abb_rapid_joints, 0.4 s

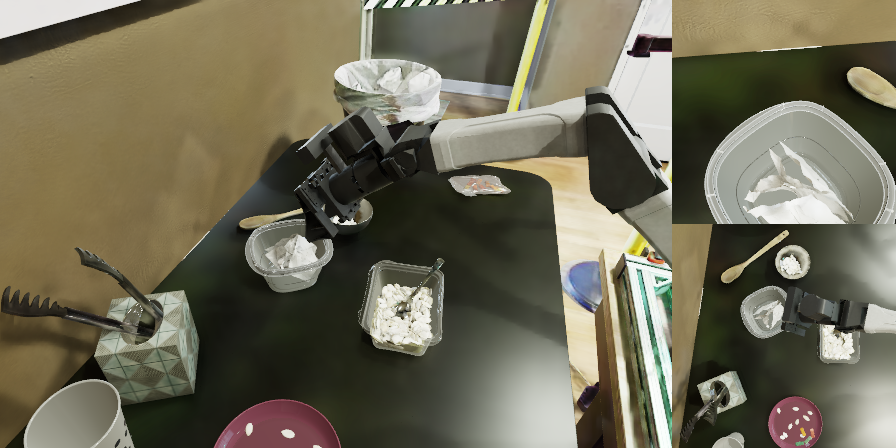R joints -1 141 120 -20 0 0, 632 -13 162, 76 -1 -64, -2 -100 0, 74. Camera 362 541 641, 31 -73 -61, -92 -39 0
MoveAbsJ [-1.2,140.5,120.1,-19.8,-0.2,-0.2], vmax, fine, tool0;
g_MoveTo 74.0;

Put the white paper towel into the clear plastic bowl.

MoveAbsJ [-1.2,130.9,111.9,-20.8,-0.2,-0.1], vmax, fine, tool0;
